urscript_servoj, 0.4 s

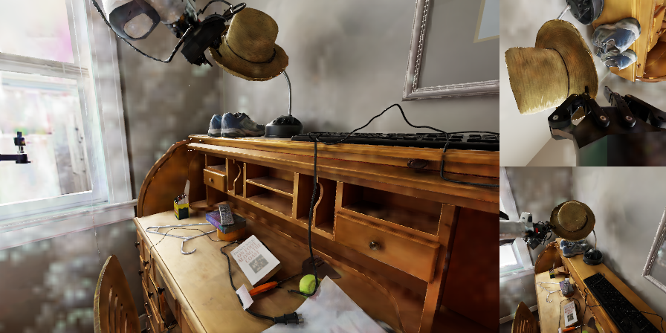R joints 95 -18 -94 -93 40 161 -103, 763 -84 699, 92 30 -24, -39 64 -66, 38. Camera 239 -661 458, 77 61 -18, 62 -78 1
servoj([1.6530, -0.3068, -1.6325, -1.6231, 0.6969, 2.8015, -1.7994])
rq_move(142)

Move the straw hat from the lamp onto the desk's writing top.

servoj([1.6699, -0.3184, -1.6421, -1.6271, 0.6826, 2.8278, -1.7876])
